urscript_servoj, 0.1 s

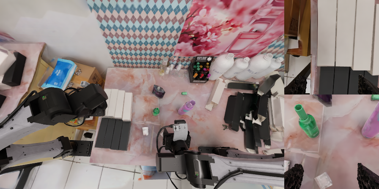R joints 92 86 61 -60 45 85, 108 -131 135, 70 8 -71, 9 -100 -2, 65. L joints -55 79 80 -80 -15 -54, 189 214 202, 32 1 -95, 1 -100 0, 59. Camera 50 -2 712, 37 3 -93, 4 -100 -2
servoj([1.6119, 1.4998, 1.0692, -1.0527, 0.7825, 1.4832]) # right
rq_move(79) # right
servoj([-0.9560, 1.3817, 1.3952, -1.3897, -0.2674, -0.9457]) # left
rq_move(95) # left

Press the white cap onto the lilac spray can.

servoj([1.6838, 1.6634, 1.1434, -1.0401, 0.8719, 1.5936]) # right
rq_move(87) # right
servoj([-0.7953, 1.2767, 1.3886, -1.4288, -0.2386, -0.7267]) # left
rq_move(91) # left
